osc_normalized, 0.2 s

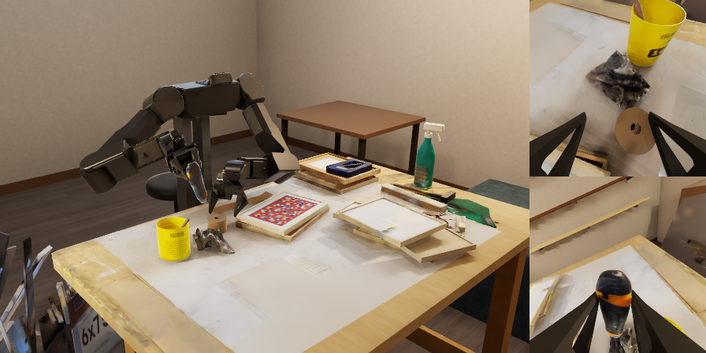R 438 -369 283, 93 -17 -33, -28 -91 -31, 44. L 357 -203 82, 36 -65 -67, -88 -47 -3, 91. Camera 1662 -1186 806, -70 63 -34, 67 74 0

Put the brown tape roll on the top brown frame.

[-0.052, -0.113, 0.005, -0.116, -0.010, -0.071, 1.00, -0.054, 0.001, -0.037, 0.030, 0.025, 0.000, -0.84]
